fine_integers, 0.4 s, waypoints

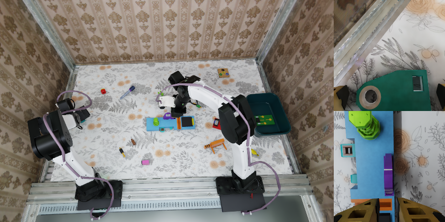R 339 -33 81, 0 32 -95, 100 1 0, 19. L 371 490 15, 52 38 -76, 59 -81 0, 93. Camera -138 -9 939, 49 1 -87, -3 -100 -2
33936,-3286,8118,-20301,-20544,-3392,1920,37109,48960,1505,-26245,-8572,-9612,9257

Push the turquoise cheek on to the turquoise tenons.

33947,-3280,8136,-20303,-20543,-3410,1890,37126,48921,1488,-26273,-8556,-9618,5916
